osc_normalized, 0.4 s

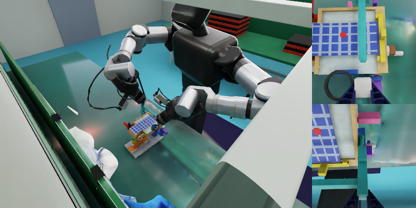R 338 -43 249, -35 -9 -93, 21 -98 1, 12. L 309 102 221, 12 -57 -81, -98 -20 -1, 19. Camera 644 618 871, -39 -65 -65, -86 51 0

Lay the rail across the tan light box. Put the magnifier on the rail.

[0.006, 0.007, -0.029, 0.015, -0.002, -0.008, 1.00, 0.000, 0.000, 0.000, 0.000, 0.000, 0.000, 1.00]
